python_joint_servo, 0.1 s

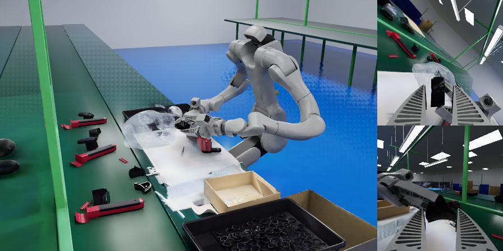R joints -109 -36 -9 -125 20 13 24, 381 5 151, 64 77 1, 77 -64 2, 75. L joints 98 29 -18 -132 -73 57 -25, 383 33 166, 44 -88 -19, -52 -43 74, 61. Camera 982 1678 803, -33 -88 -34, -94 35 0
right.servo_j([-1.911, -0.623, -0.157, -2.188, 0.351, 0.230, 0.411])
right.gripper.move(0.075)
left.servo_j([1.719, 0.515, -0.315, -2.311, -1.280, 1.000, -0.436])
left.gripper.move(0.061)

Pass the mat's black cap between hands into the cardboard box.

right.gripper.move(0.047)
left.servo_j([1.716, 0.510, -0.311, -2.309, -1.274, 0.992, -0.432])
left.gripper.move(0.062)
